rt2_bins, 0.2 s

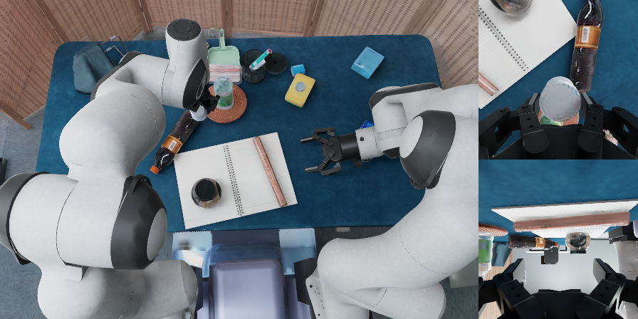R 365 -186 102, -2 93 -37, -100 -3 0, 85. L 504 128 195, -2 2 -100, 45 89 1, 50. Camera 19 35 1126, 32 -2 -95, -6 -100 0

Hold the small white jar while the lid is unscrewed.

0 126 126 126 128 127 128 1 119 114 128 127 128 122 224
